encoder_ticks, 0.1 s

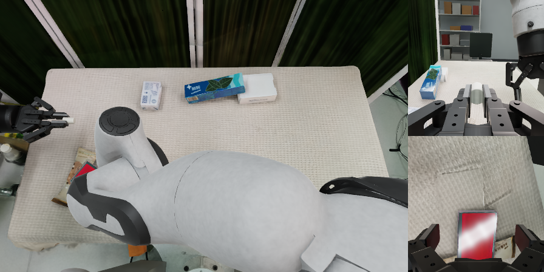R joints 28 20 26 -126 17 151 108, 315 246 119, -15 28 -95, -89 38 25, 85. L joints 58 37 -15 -106 -49 74 100, 455 394 202, 6 -100 -5, -100 -6 3, 13. Camera 172 -2 859, 37 2 -93, 6 -100 1
2362,2271,2348,611,2241,3761,3275,85,2705,2473,1873,838,1496,2895,3185,13

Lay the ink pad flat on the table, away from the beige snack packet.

2408,2342,2317,680,2201,3792,3325,85,2713,2523,1875,899,1499,2866,3185,3
